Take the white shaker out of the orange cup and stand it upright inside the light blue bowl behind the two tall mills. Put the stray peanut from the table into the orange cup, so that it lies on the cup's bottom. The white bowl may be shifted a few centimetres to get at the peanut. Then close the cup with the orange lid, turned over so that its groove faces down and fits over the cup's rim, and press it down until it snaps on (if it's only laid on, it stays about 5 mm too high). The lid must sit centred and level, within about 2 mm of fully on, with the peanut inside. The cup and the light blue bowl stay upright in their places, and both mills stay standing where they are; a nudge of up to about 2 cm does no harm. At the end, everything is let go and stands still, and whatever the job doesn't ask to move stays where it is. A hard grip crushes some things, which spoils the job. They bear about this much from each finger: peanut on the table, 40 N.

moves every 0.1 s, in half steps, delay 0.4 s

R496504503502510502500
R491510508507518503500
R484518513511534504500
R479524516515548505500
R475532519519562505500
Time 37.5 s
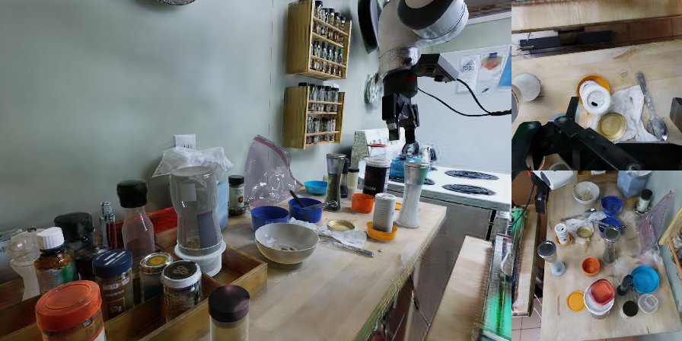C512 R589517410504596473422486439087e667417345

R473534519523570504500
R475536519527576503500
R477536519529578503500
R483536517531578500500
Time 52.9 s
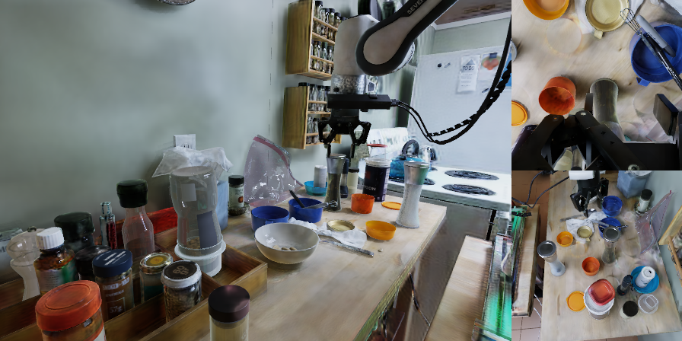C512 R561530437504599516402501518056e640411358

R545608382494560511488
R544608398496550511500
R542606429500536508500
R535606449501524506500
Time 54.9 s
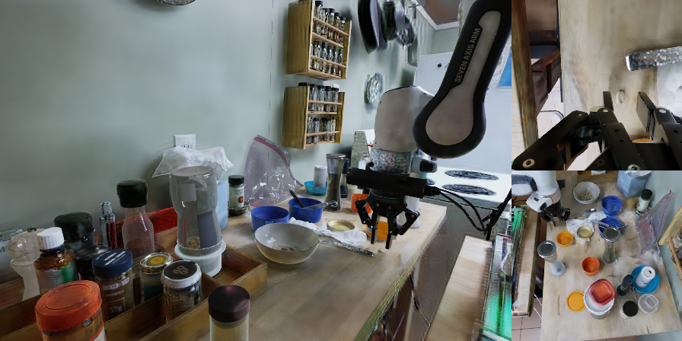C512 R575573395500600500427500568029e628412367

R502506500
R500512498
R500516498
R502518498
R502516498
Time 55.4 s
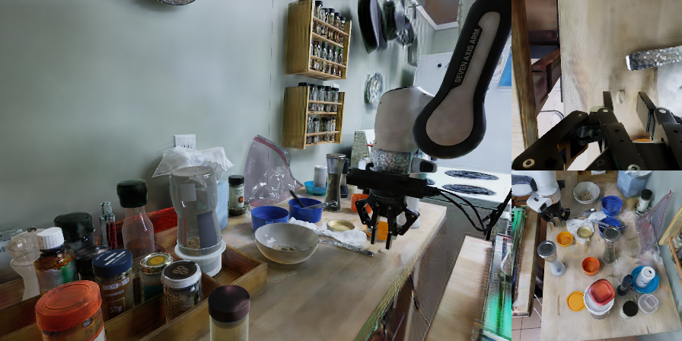C512 R576574395500600500427500568029e628412367

R500512498
R500510498
R498508498
R498506500
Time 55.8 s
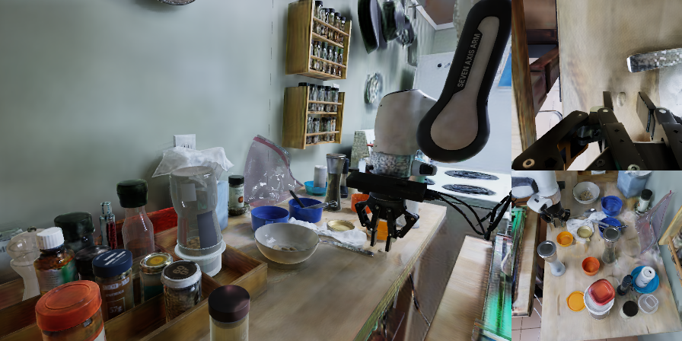C512 R576575395500600501426500568029e626413369

R498506500
R498504500
R498504500
hold
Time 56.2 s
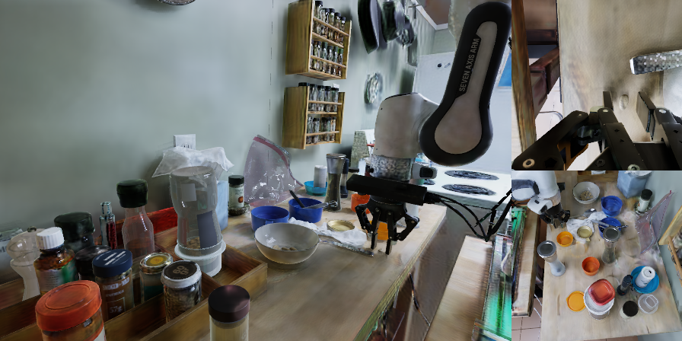C512 R576577394500600500426500568029e624413372

hold
hold
hold
hold
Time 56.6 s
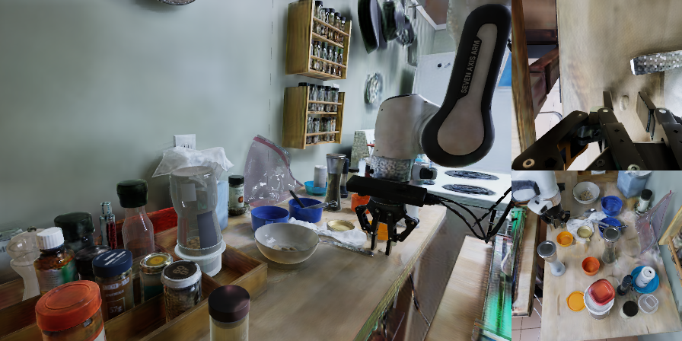C512 R576577394500600501426500568029e624413373

R498504498
R498506498
R500508498
R500508498
R500508498
R500508498
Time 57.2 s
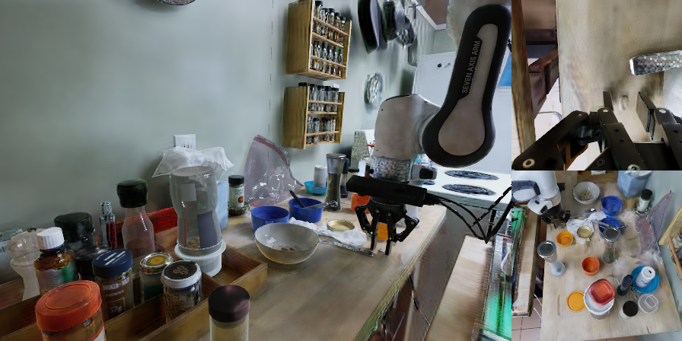C512 R576577394500600501426499568029e624413373

R500508498
R500508498
R500508498
R500508498
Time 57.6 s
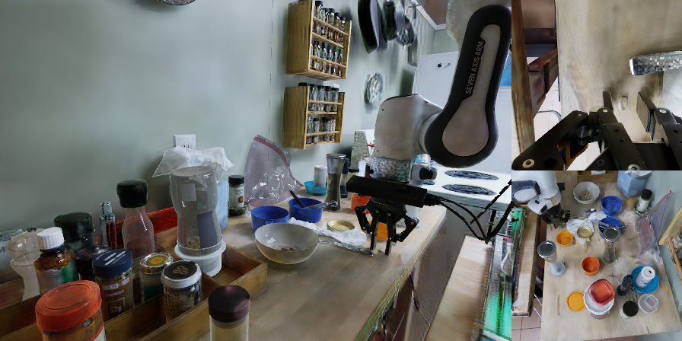C512 R576577395500600501426499567030e624413373

R500508498
R500508498
R500508498
R500508498
R500508498
R500508498
R500508498496502501470
R500508498496502501470
R500500500500500500472
R500500500500500500482
R500500500500500500492
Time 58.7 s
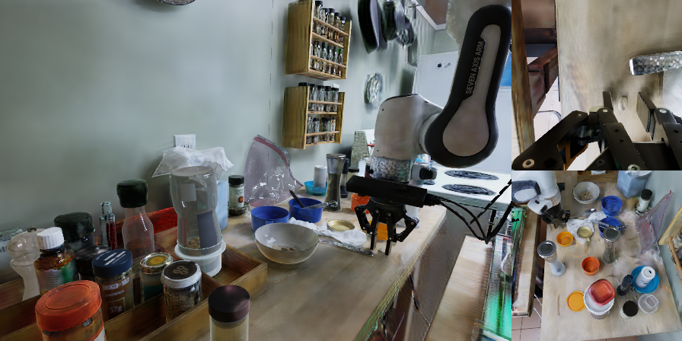C512 R575577395500600501426499567029e624413373

R500500500500500500494
R500500500500500500494
R500500500500500500494
hold
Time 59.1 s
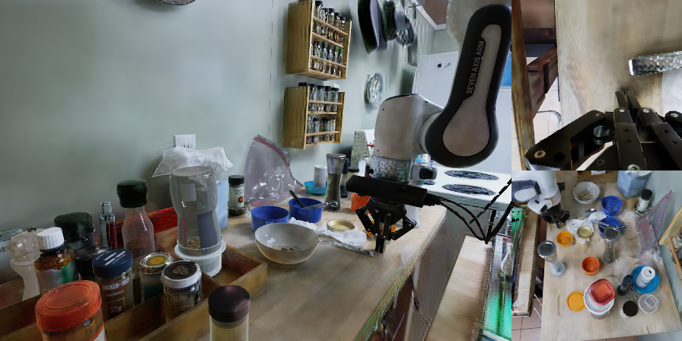C512 R575577394500600502426499567005e624413373

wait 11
R500486502
R501472504
R503448514
R506426521
R512412541502498500494
R518406554
R529420566500502502494
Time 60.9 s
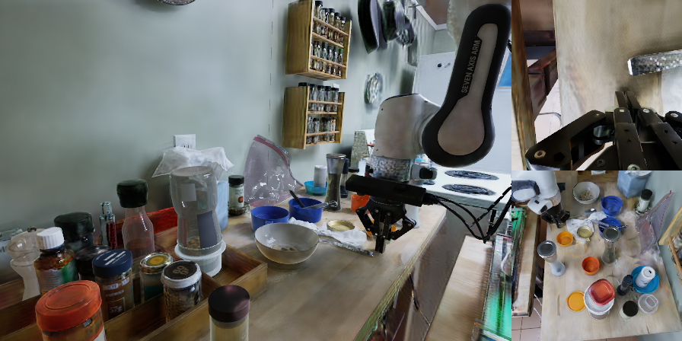C512 R575577395500600501428499569005e625413372

R536436573498504502494
R542458573496504501494
R544474573496504501494
R532482549
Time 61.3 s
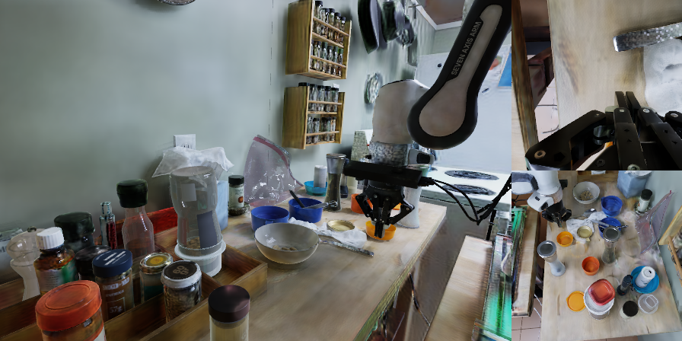C512 R577568401501600501428500570005e633412363

R517484527
R505486507
R502486500496494499494
R502488498496494499494
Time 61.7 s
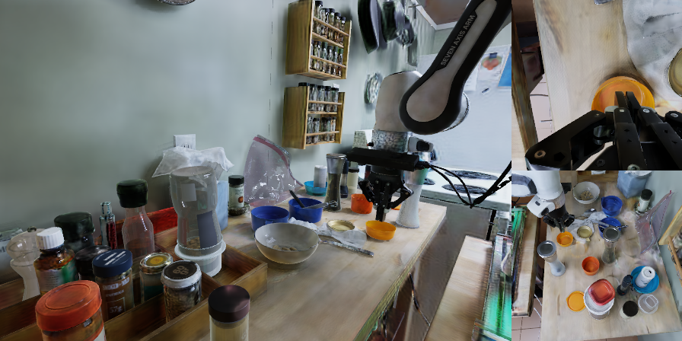C512 R582564412500600501432499573005e638411360

R502488498496494499494
R500488500
R500488502
R502490500
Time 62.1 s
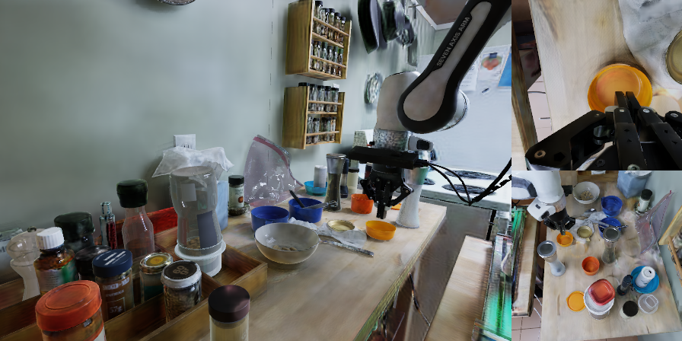C512 R583564414500600501433499574005e638411361

R502494500
hold
hold
R501502496
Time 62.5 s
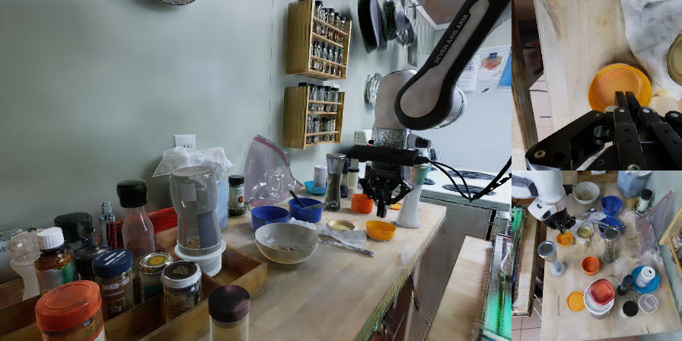C512 R583562414500600499431501572005e639411360

R501504496
R501504496
R501504496
hold
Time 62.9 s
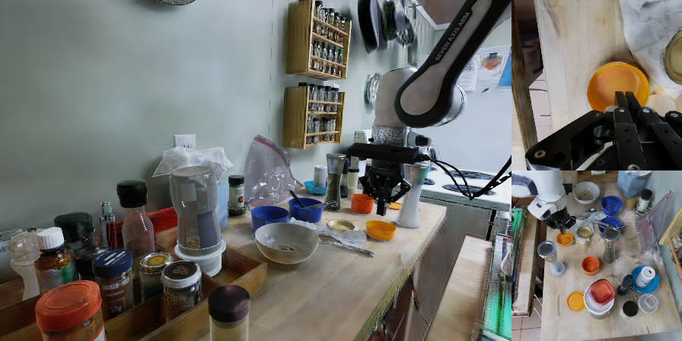C512 R583562414500600500431500572005e639411359

hold
hold
hold
hold
R501522506
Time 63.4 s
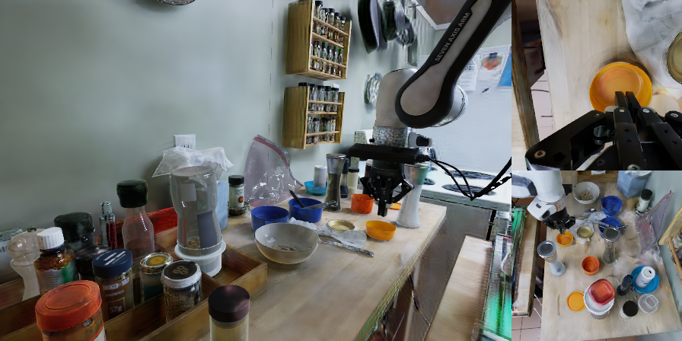C512 R584562414500600499431501572005e639411359

R507544513
R507564515
R507580513
R502578512
R500568508
R493548505
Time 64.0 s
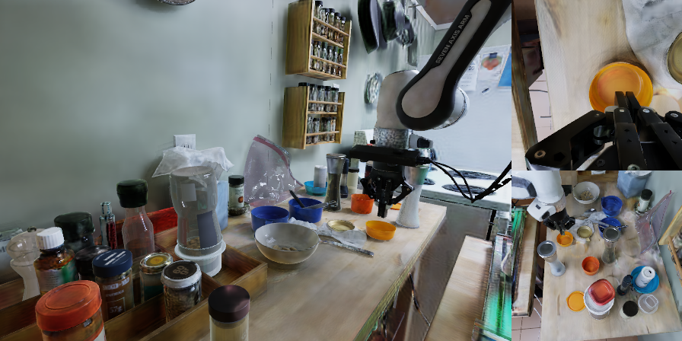C512 R584564414499600500431499572005e638411361

R489530506
R485518507500504500520
R485512509500504500520
R487510507500504500520
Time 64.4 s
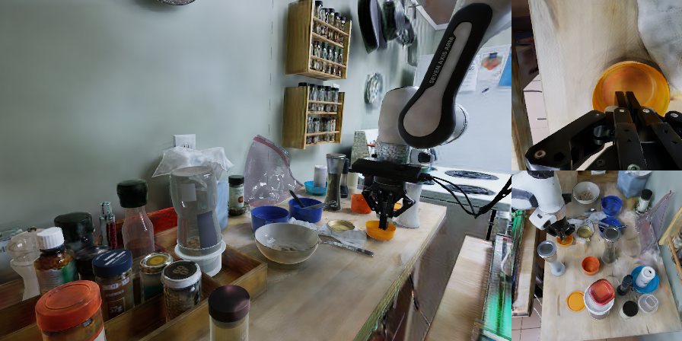C512 R586572415500600500430500571005e631412371

R487508507500504500511
R491508506
R493508503
R496506503
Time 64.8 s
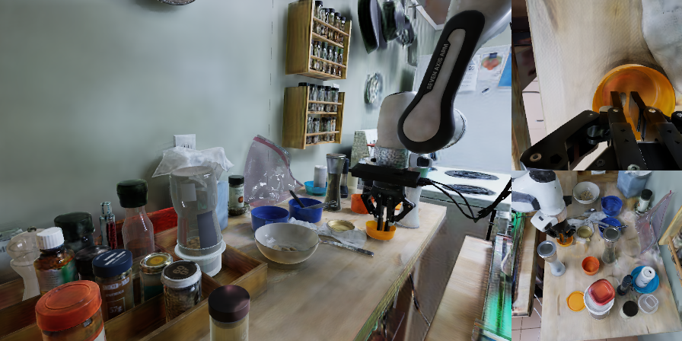C512 R586574415500600500430500571019e628413375

hold
hold
hold
R502496500
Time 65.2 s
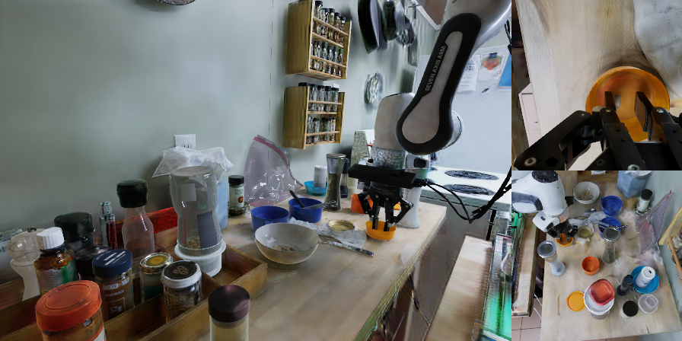C512 R585575416500600500431500572026e627413377

R502496500
R502496500
R502496500
R502496500
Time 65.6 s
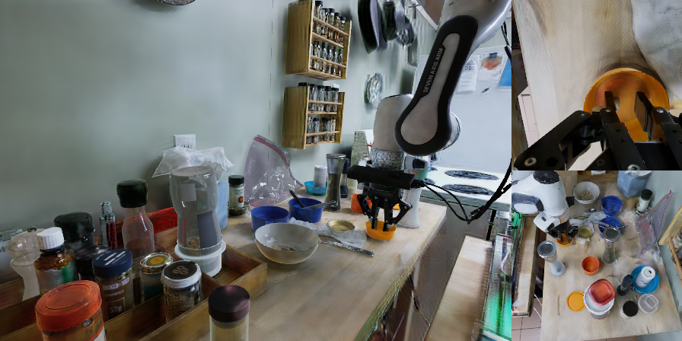C512 R584576416500600499431500573026e627413378

R502496500
R502496500
R502496500
R502496500
R502496500
R504498497
R504498497
R503500495
R503500495
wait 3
